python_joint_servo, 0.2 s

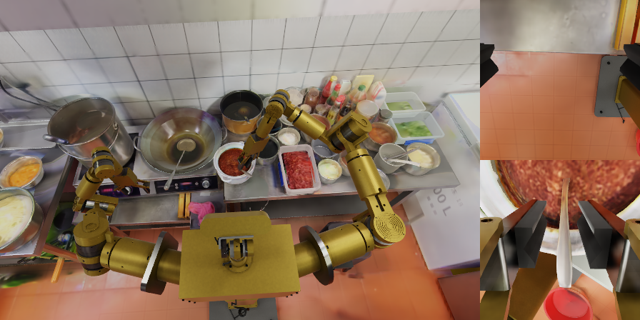R joints 4 82 22 -54 90 97 35, 414 -41 391, -4 30 -95, 46 -84 -29, 26. L joints 33 49 -62 -113 -77 134 -70, 359 483 276, 2 -1 -100, 3 -100 1, 91. Camera -181 -10 1428, 52 -1 -85, -5 -100 -2
right.servo_j([0.075, 1.427, 0.381, -0.940, 1.573, 1.701, 0.607])
right.gripper.move(0.026)
left.servo_j([0.575, 0.859, -1.089, -1.980, -1.336, 2.345, -1.218])
left.gripper.move(0.091)

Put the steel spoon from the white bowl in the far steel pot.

right.servo_j([0.051, 1.435, 0.374, -0.935, 1.564, 1.682, 0.612])
right.gripper.move(0.027)
